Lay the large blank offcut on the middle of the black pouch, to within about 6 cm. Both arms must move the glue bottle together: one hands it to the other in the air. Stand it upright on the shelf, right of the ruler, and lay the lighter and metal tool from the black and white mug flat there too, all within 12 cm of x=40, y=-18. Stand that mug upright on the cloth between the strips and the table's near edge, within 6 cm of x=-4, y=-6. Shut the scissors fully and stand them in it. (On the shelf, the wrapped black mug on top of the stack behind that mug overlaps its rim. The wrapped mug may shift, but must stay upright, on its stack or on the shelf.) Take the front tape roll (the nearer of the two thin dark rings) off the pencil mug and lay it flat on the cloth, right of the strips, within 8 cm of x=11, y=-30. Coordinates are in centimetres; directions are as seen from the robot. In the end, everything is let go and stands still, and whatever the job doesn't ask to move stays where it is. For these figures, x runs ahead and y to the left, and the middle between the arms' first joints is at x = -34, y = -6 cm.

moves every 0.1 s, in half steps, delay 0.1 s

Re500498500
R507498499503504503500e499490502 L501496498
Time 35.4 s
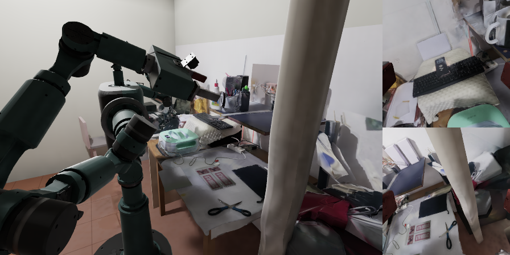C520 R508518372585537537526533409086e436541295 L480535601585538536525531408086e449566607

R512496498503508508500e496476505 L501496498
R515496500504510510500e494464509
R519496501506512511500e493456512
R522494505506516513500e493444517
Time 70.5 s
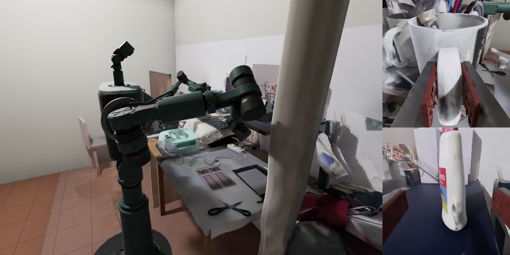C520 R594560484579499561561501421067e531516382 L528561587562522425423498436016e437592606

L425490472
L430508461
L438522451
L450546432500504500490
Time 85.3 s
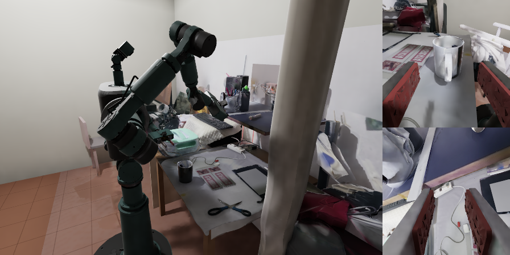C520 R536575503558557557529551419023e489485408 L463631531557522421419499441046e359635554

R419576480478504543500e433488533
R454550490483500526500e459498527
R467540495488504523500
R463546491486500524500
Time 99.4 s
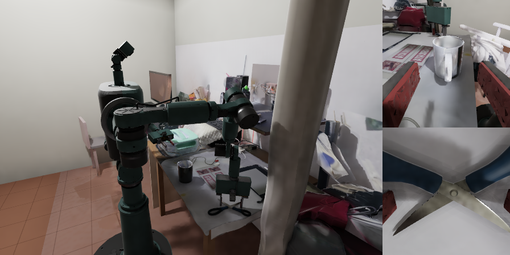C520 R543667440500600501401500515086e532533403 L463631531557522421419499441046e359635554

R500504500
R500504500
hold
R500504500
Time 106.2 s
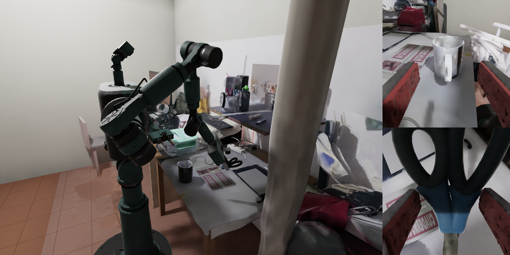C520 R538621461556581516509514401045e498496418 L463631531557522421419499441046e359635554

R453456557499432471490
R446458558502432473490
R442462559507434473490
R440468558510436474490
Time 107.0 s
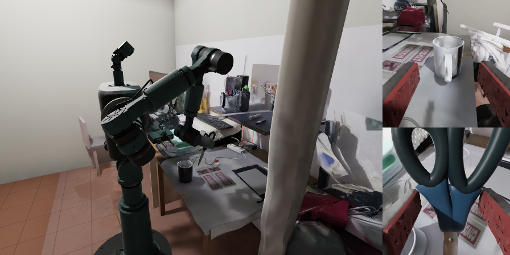C520 R511607486534548581591505459045e510505413 L463631531557522421419499441046e359635554

R416504554536438491490
R414506554538438492490
R423506547533446494490
R434502540528454494490
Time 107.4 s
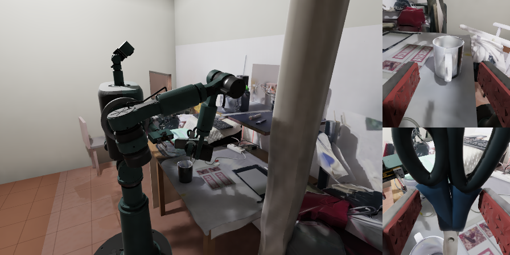C520 R494607497496522597600503504045e520521417 L463631531557522421419499441046e359635554

R455502527519468497490
R472502515512482498490e507530509
R486502507507492499490e506518502
hold
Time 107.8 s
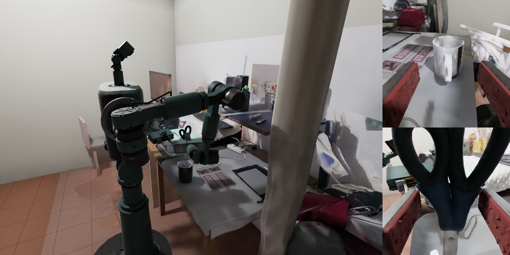C520 R487608501480512597598501520045e521529420 L463631531557522421419499441046e359635554

hold
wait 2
R500514500
R500528500
R500550500
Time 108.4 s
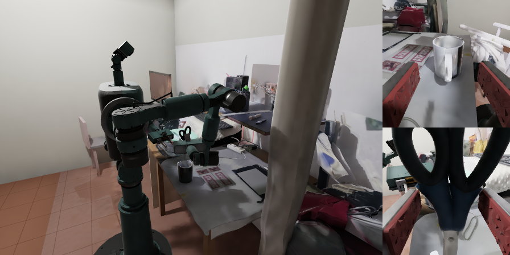C520 R487610502480511597598500521044e522534421 L463631531557522421419499441046e359635554

R500568500
R498576499
R498580499
R498576499
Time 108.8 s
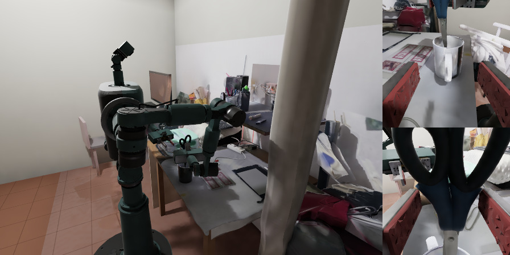C520 R487626502480511597598500520044e524547423 L463631531557522421419499441046e359635554

R498570499
R498546499
R498524499
R498514499
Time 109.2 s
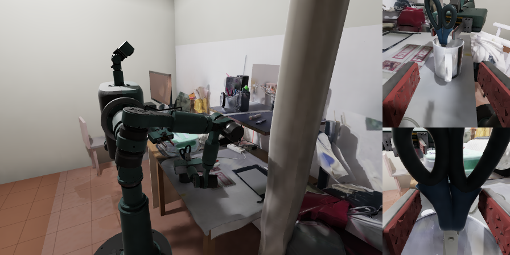C520 R487637501480512597598500520044e523558424 L463631531557522421419499441046e359635554

R500510500
R500508500
R500504500
R499502502500500500525
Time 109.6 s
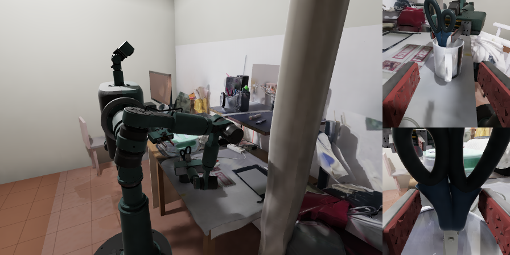C520 R488638502480512597598500520044e523560424 L463631531557522421419499441046e359635554

R499500502500500500525
R498500499500500500519
hold
hold
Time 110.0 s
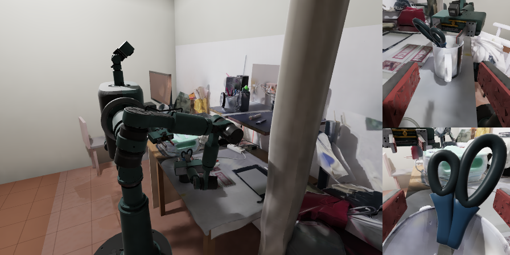C520 R487638502480512597598499520069e523560424 L463631531557522421419499441046e359635554

hold
hold
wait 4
R504492484
R508486469
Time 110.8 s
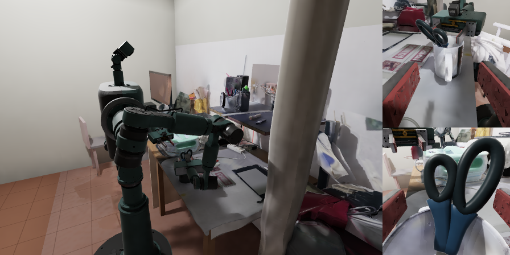C520 R486637501479511597598500521069e524559423 L463631531557522421419499441046e359635554

R531466456503510497495
R551446449507522494495
R578434467512540487487
R598426488516554483488
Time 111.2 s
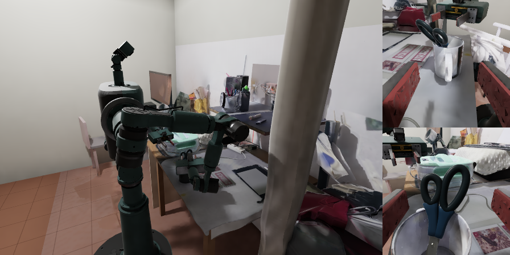C520 R497628492497507600600493504059e528555417 L463631531557522421419499441046e359635554

R597424500515556480485
R587426509510554476488
R570426528499550470489
R555424546491548464492
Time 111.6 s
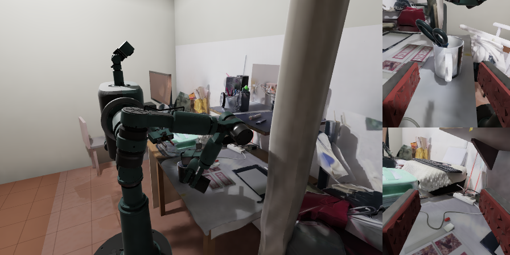C520 R517611494538497592589474463042e528552416 L463631531557522421419499441046e359635554

R536422566483544456492e456456571
R519424581474542453494
R512422589467542452493
R511422591466542452495
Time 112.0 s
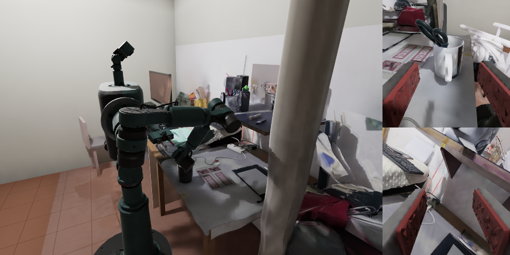C520 R524594510566494575556437446033e517544430 L463631531557522421419499441046e359635554

R508422592466538452493
R509424590465538453494
R514438583455532462500
R518450578447524470500e420458539
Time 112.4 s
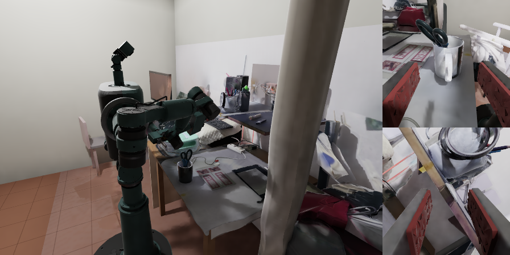C520 R526579530581489558515408462027e500537444 L463631531557522421419499441046e359635554

R519462564448516479500e436460524
R521474549451514489500
R513486533465508495500
R507492520482504497500
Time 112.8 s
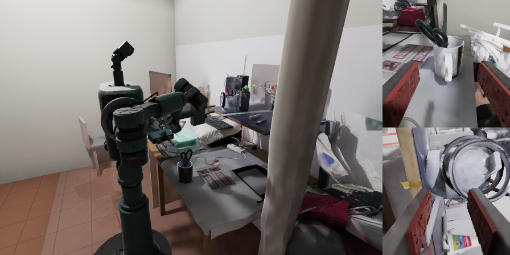C520 R531573541586499551501400495027e490531449 L463631531557522421419499441046e359635554

R505496509490502498500
hold
hold
hold
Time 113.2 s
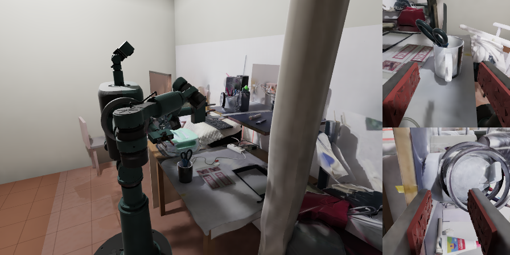C520 R531572542586500550500400500027e489530449 L463631531557522421419499441046e359635554

hold
R505500504
R511498509
R524496516
R534496522
R535498521
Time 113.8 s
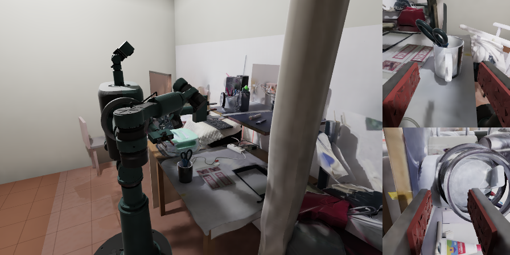C520 R536571546586500551501400500027e489532449 L463631531557522421419499441046e359635554

R529498518
R522500515
R519500512
R512500507
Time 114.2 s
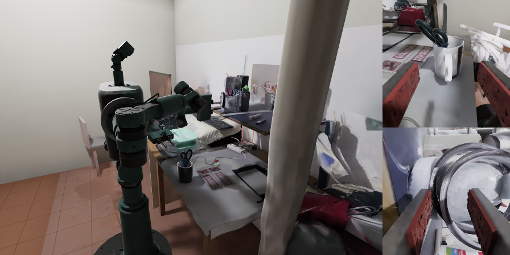C520 R541571549586500550501400500027e490534450 L463631531557522421419499441046e359635554

R507500503
R504500501500500500474
R500500500500500500474
R500500500500500500489
